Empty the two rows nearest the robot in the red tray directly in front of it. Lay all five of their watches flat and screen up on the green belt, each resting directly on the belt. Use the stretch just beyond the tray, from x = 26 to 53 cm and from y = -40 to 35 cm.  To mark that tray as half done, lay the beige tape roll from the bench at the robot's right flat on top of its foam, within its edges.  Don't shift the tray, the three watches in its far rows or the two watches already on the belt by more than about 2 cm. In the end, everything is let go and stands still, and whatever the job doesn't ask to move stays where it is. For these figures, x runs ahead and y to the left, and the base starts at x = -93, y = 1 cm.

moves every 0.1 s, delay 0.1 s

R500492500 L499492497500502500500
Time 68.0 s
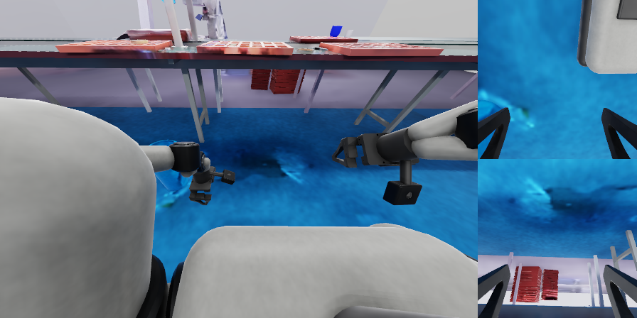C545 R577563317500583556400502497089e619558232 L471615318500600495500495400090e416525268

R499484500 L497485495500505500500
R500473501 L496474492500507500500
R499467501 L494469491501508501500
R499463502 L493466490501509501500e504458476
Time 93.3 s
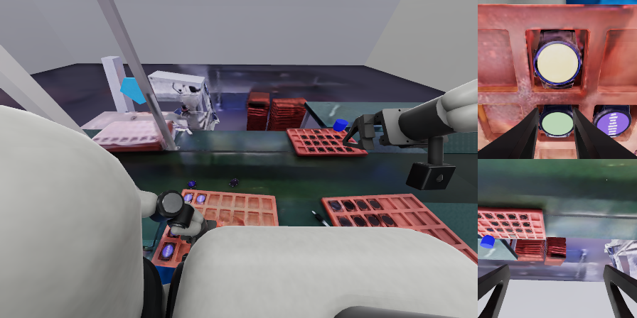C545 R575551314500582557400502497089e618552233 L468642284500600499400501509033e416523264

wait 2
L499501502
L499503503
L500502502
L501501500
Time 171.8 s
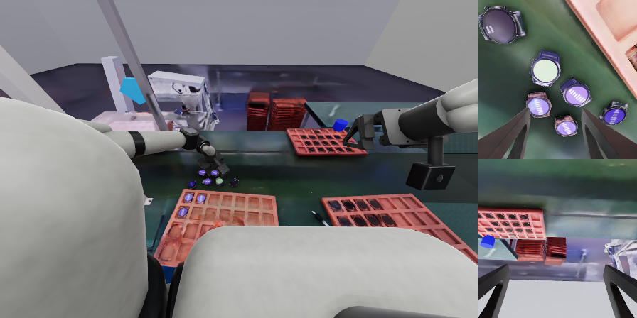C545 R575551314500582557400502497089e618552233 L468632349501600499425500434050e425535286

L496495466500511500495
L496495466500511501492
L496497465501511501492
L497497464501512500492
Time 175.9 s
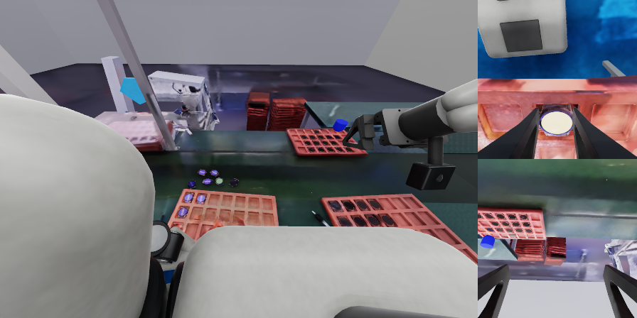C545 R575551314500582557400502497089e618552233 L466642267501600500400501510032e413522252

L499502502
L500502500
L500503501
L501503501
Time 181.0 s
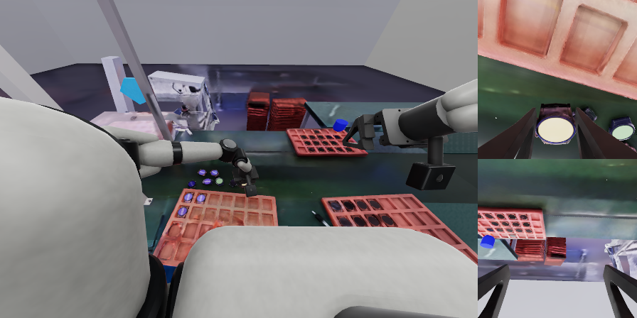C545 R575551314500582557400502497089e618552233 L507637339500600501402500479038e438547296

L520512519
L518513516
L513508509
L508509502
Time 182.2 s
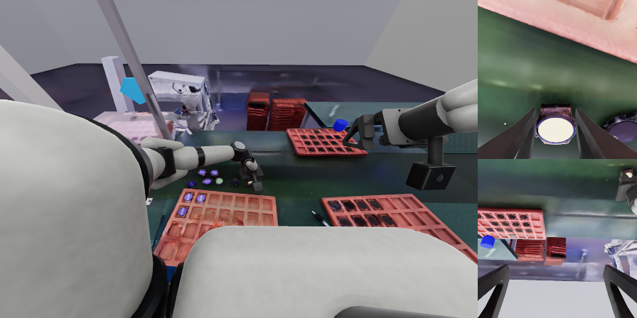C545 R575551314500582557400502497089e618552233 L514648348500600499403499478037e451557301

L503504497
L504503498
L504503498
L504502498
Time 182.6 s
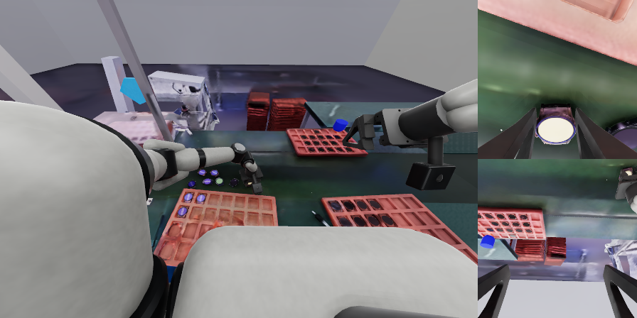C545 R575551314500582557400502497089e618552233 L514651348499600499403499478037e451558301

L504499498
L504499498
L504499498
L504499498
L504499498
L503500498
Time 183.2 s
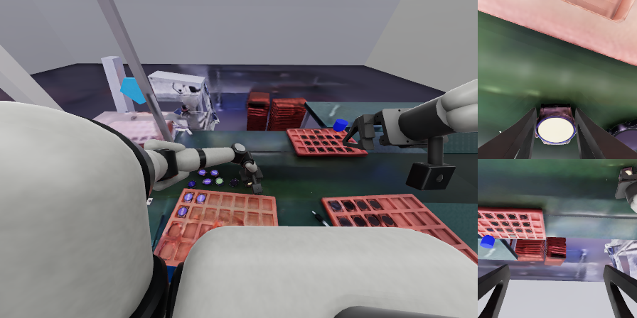C545 R575551314500582557400502497089e618552233 L514651348499600499402499478037e451558301

L502500498
L502499499
L502499499
hold
L501500499500501500514
L500500499500501500514
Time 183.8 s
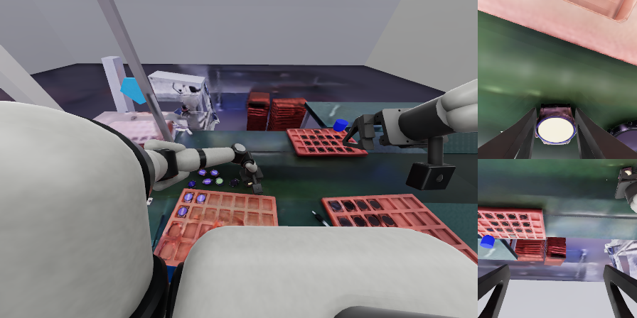C545 R575551314500582557400502497089e618552233 L515651348500600500402500479042e452558301

L499499500500500501509
L496499501
L496499501
L497499501
L498493501
L498487501
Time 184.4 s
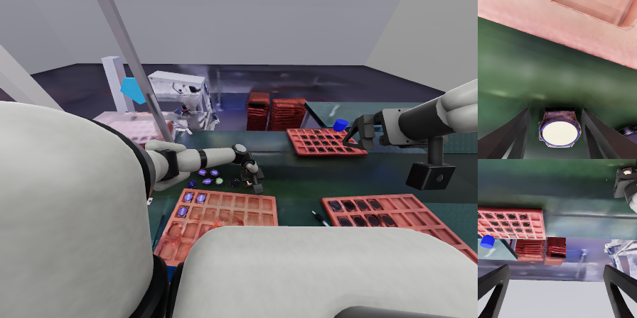C545 R575551314500582557400502497089e618552233 L515651348500600499402500479050e451557301

L499474501
L498465503
L502461493500501500500
L506461483499501500500
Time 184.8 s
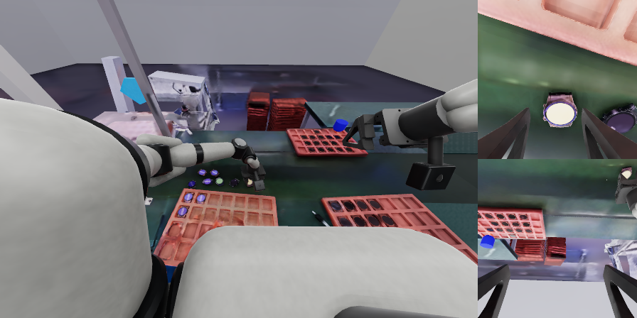C545 R575551314500582557400502497089e618552233 L517639346501600499402501480050e448553301

L511474473497501500495
L512487471497501500495
L510495471497501500492
L511497471497502500492
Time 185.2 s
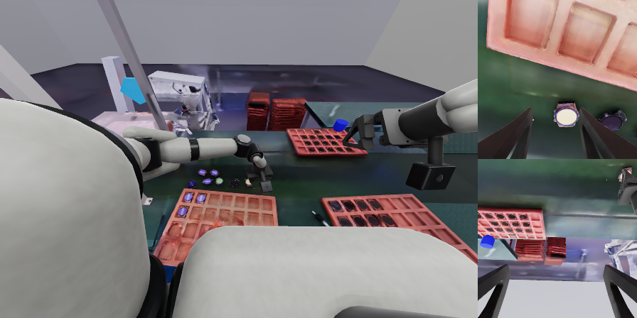C545 R575551314500582557400502497089e618552233 L522632334502600495402501482043e445549300

L512497471497502500492
L512498470496502500492
L514498469496501500492
L515498468496501500494
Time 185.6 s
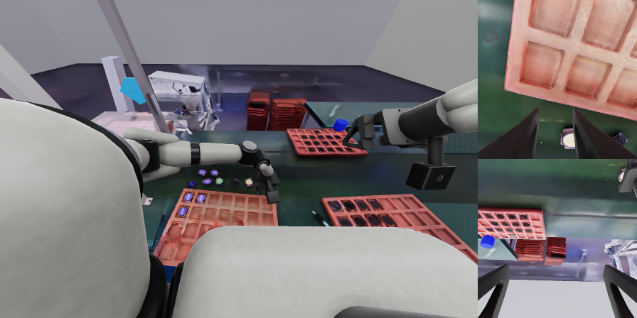C545 R575551314500582557400502497089e618552233 L526632324501600491401500484031e445550299

L516499467495503499500
L516499467495503499500
L516499467495502499500
L516499467495502499500
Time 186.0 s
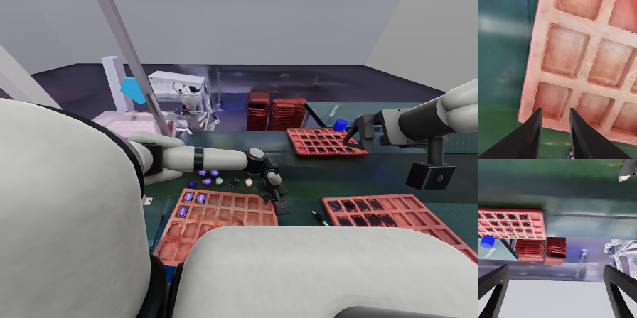C545 R575551314500582557400502497089e618552233 L531632312501599486401499486027e446551300

L517498467496502499500
L517498465496502499500
L516498467496503499500
L516499468496502500500e512503503
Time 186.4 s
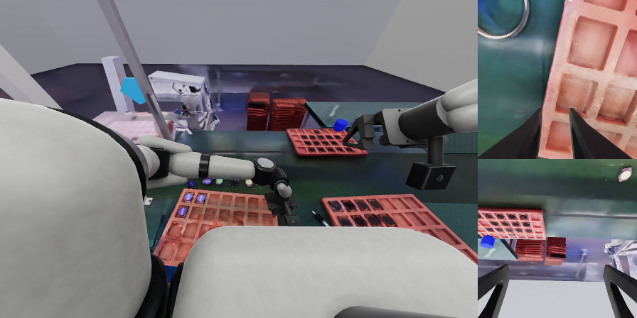C545 R575551314500582557400502497089e618552233 L538632297502598479401500489027e450555300

L516499467496502500500e514503504
L517497467497503499500
L517499473
L514504474498501499500
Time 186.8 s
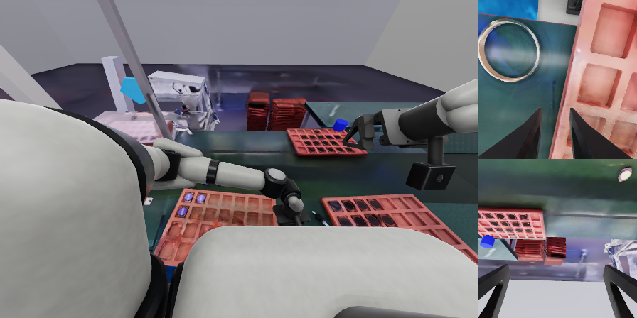C545 R575551314500582557400502497089e618552233 L543633286500597476400498491027e455557301

L512505476
L511503482
L508501488
L506504492
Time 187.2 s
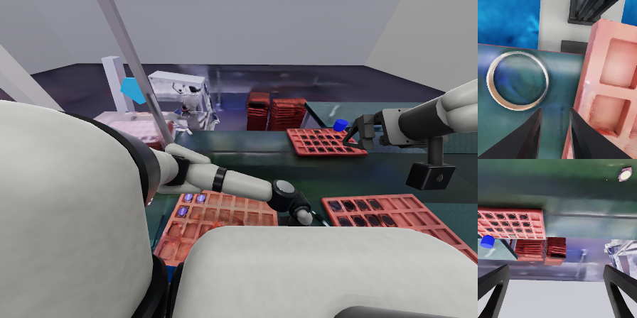C545 R575551314500582557400502497089e618552233 L546635278500597474400498492027e458561300

L505506495
L504507494
L503506497
L503505498
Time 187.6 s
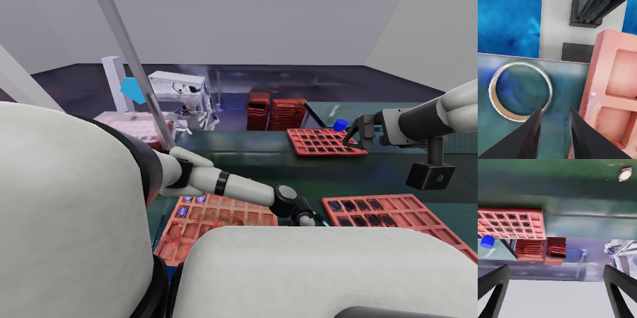C545 R575551314500582557400502497089e618552233 L547637276501597474400499493027e459562300

L503505497
L503504497
L503504498
L503504498
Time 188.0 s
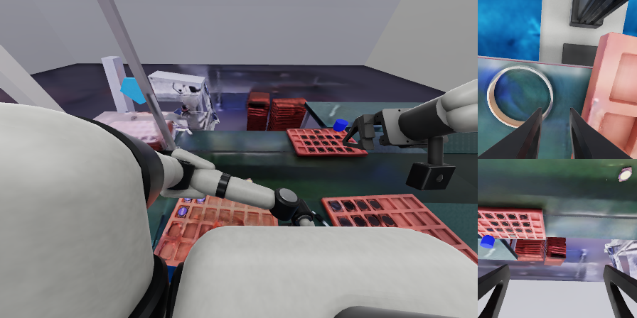C545 R575551314500582557400502497089e618552233 L548638275501597474400499493027e460564300

L502502499
L502500499
L502500500
L502500500
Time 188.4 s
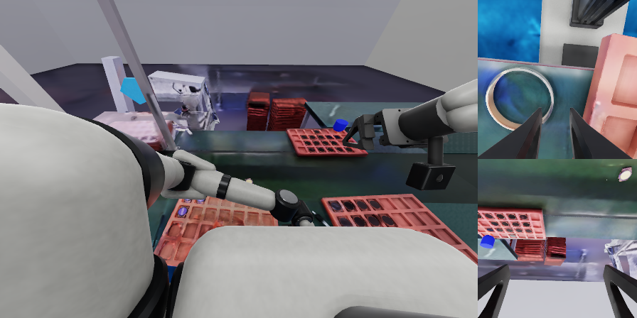C545 R575551314500582557400502497089e618552233 L548639274501597474400499493027e461564300

L502500500
L502500500
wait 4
L501505501
L502511501
L501512500
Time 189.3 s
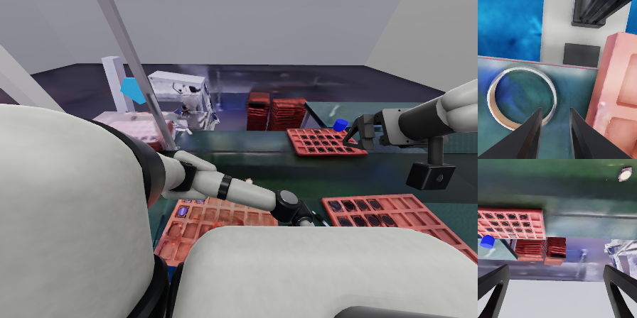C545 R575551314500582557400502497089e618552233 L549642275501597475400499491027e461565299

L501509498
L501507499
L500506499499501499500
L500505498
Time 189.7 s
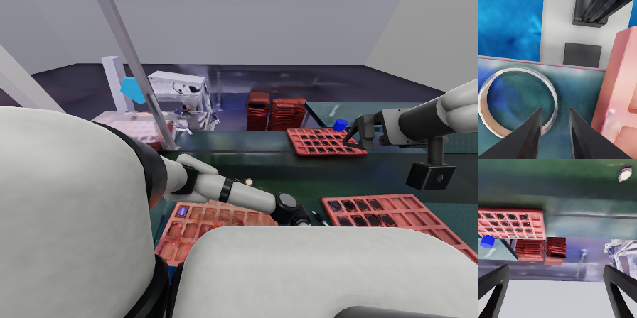C545 R575551314500582557400502497089e618552233 L549645275502597474400499492027e462567299

L500505499
L500504500
L500503499
L501503499
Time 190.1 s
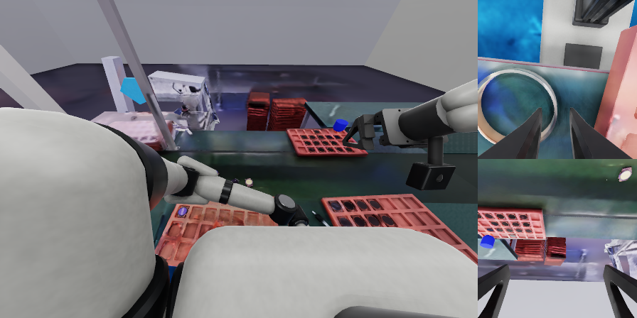C545 R575551314500582557400502497089e618552233 L549648275502596474400500492027e462568298

L500503499
hold
hold
hold
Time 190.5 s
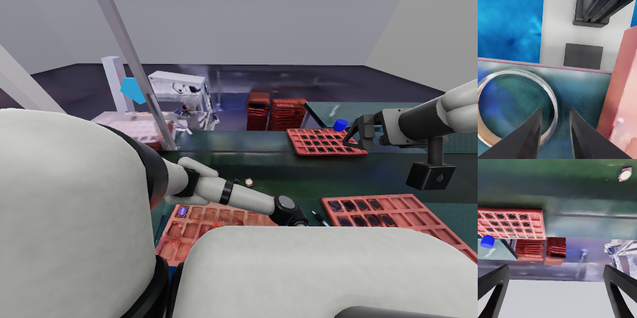C545 R575551314500582557400502497089e618552233 L549649275502596474400500492027e462568298

hold
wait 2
L500499500500500500495
L500499500500500500495
L500499500500500500492
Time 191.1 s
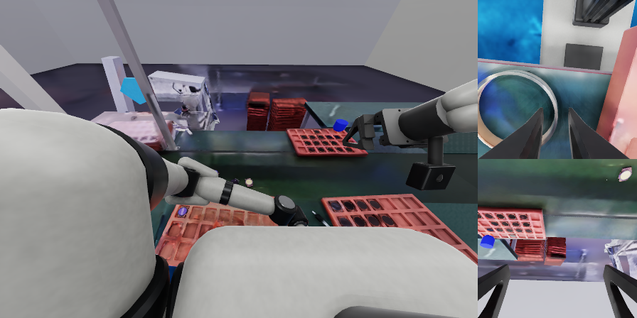C545 R575551314500582557400502497089e618552233 L549649275502596473400500492022e462568298

L500499500500500500492
L500499500500500500492
L500499500500500500494
L500499500500500500495
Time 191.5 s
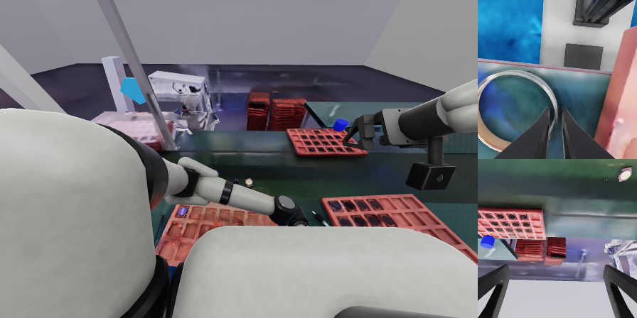C545 R575551314500582557400502497089e618552233 L549649275502596473400500492010e462568298

L500499500500500500495
L500499500500500500495
hold
hold
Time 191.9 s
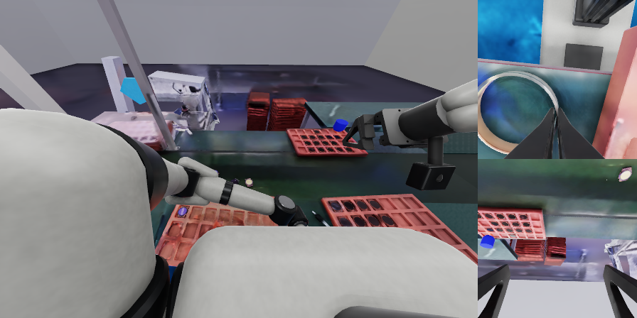C545 R575551314500582557400502497089e618552233 L549649275502596473400500492004e462568298

hold
L500494500500500500506
L499490500
L495480502
L490474505
L473470512
L458470515
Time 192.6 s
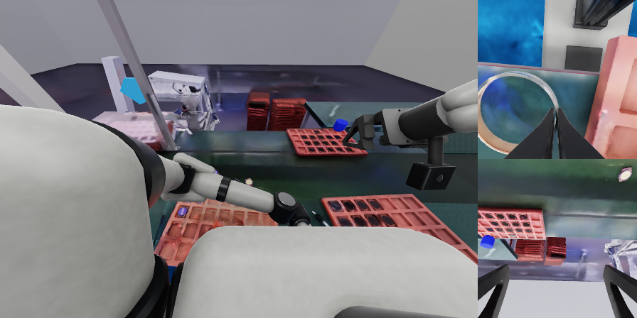C545 R575551314500582557400502497089e618552233 L547640274504596473400502494004e458564299

L452483516
L457494515
L461496512
L475496508
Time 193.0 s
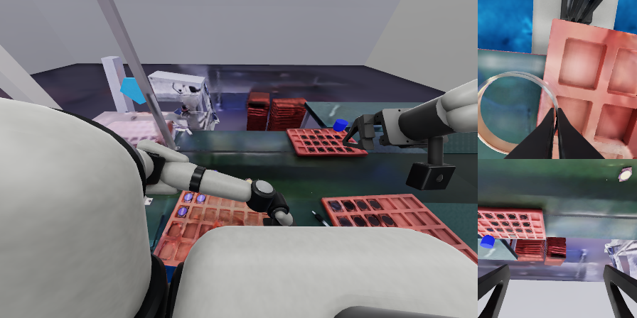C545 R575551314500582557400502497089e618552233 L529634279502596473400501493004e444553296

L474498508
L469497507
L460498510
L473499509
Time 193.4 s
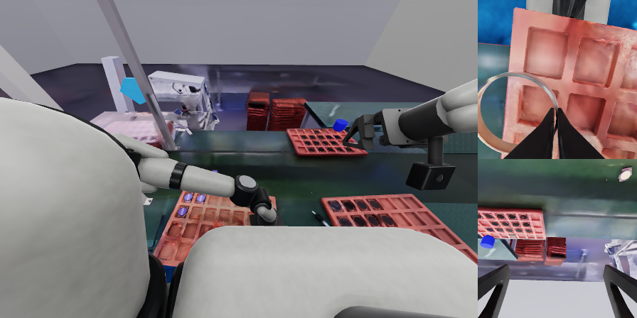C545 R575551314500582557400502497089e618552233 L518634281502596473400500493004e435547292

L475500507
L473501506
L468503509
L474502509
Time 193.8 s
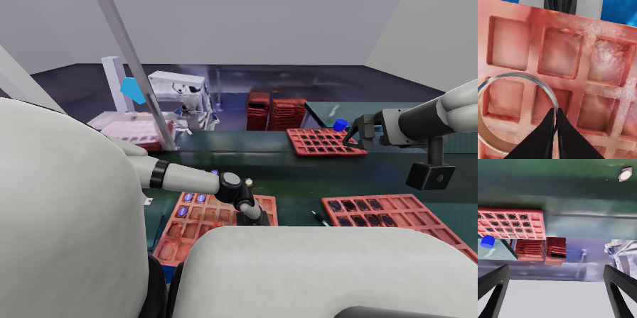C545 R575551314500582557400502497089e618552233 L508635283503596472400501493004e430541288

L484501506
L491506505
L496510503
L496511503
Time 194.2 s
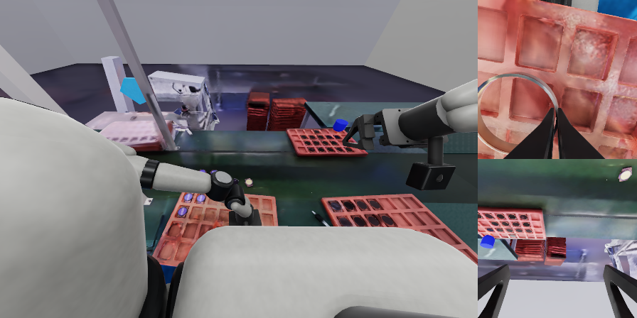C545 R575551314500582557400502497089e618552233 L504637285502597474400500492004e427540286

L499509499
L499507499
L499505499
L499504499
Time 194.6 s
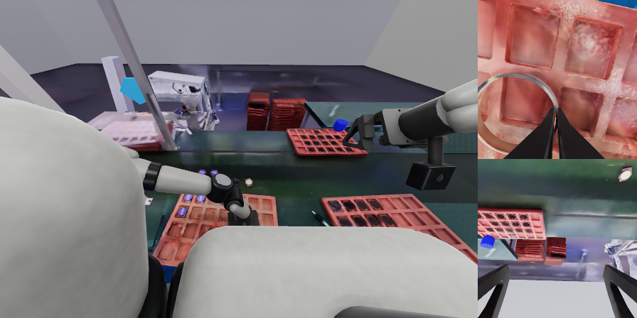C545 R575551314500582557400502497089e618552233 L503640285502596474400500492004e428541286

L500504500
L500505500
L500506500
L500504499
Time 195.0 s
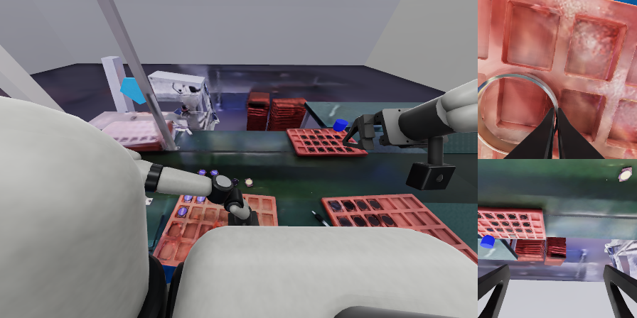C545 R575551314500582557400502497089e618552233 L504642285502596474400500492004e428542287

L499502499
hold
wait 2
L500500499500500500519
L500500499500500500519
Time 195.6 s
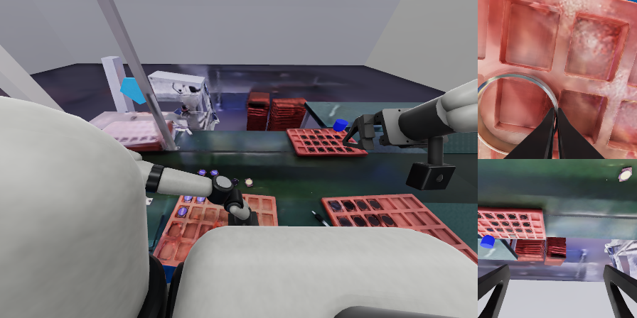C545 R575551314500582557400502497089e618552233 L504642285502596474400500492007e428543287

L500500500500500500512
hold
hold
hold
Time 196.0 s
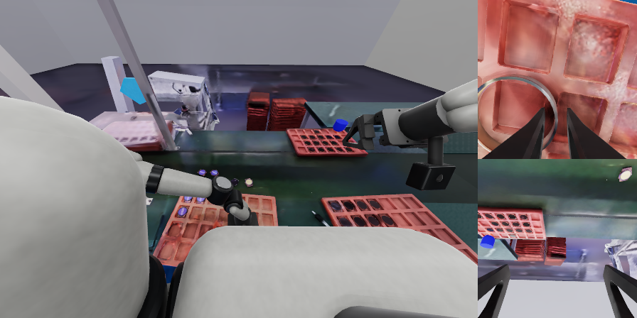C545 R575551314500582557400502497089e618552233 L503643285502596473400500492021e428542286

hold
L500493501
L500487501
L499475500
L499465502
L497456504
L497451505
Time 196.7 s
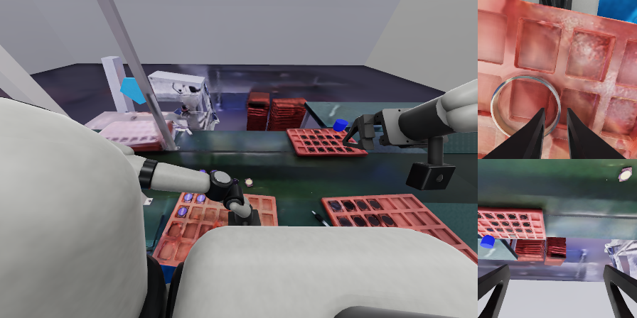C545 R575551314500582557400502497089e618552233 L504631284503596473400501493021e426536284

L497453504
L496458504
L496476502
L497491503
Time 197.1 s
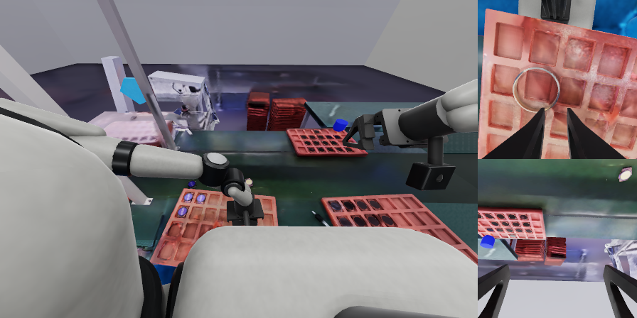C545 R575551314500582557400502497089e618552233 L504616285503596474400501493021e424527281

L498498501
L498498500
L498497500
L498498500
L498498500
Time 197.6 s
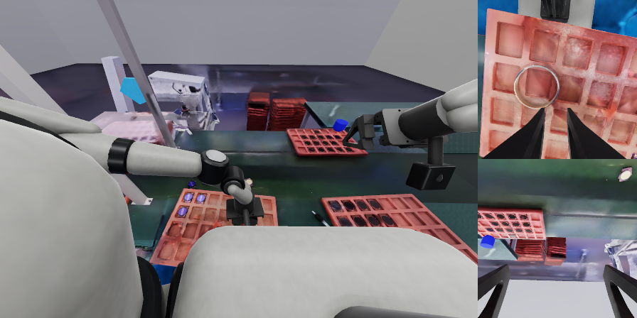C545 R575551314500582557400502497089e618552233 L504616285503596474400501493021e424526280

L499498501
hold
hold
hold
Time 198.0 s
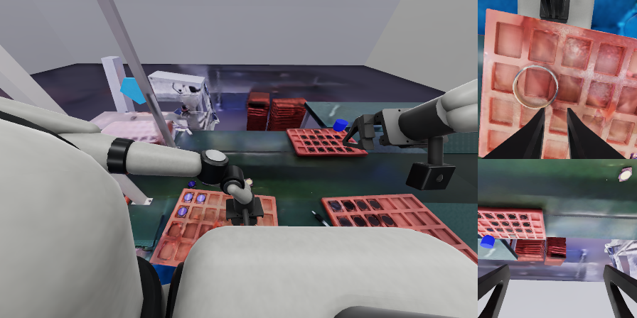C545 R575551314500582557400502497089e618552233 L504616285502596473400500492021e424526280

hold
hold
hold
hold
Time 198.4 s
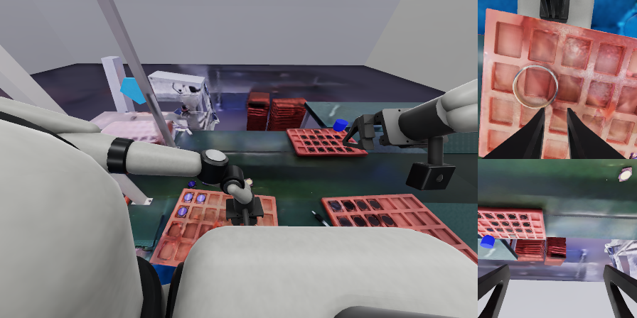C545 R575551314500582557400502497089e618552233 L504615285502596473400500493021e424526280

hold
hold
hold
hold
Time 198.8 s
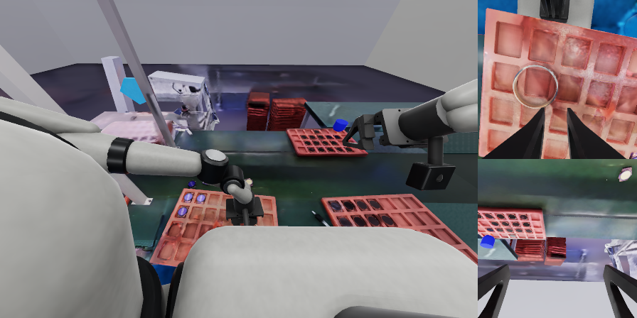C545 R575551314500582557400502497089e618552233 L504615285502596474400500493021e424526280

hold
hold
hold
hold
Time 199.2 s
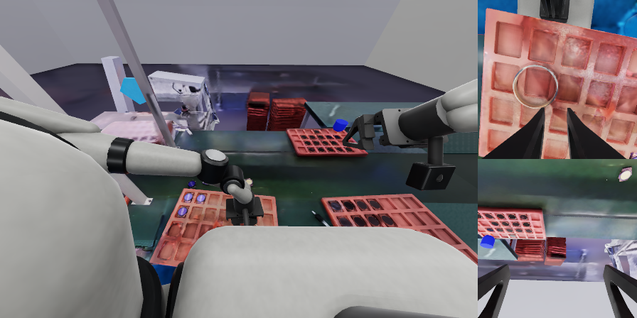C545 R575551314500582557400502497089e618552233 L504615285502596474400500493021e424526280

done
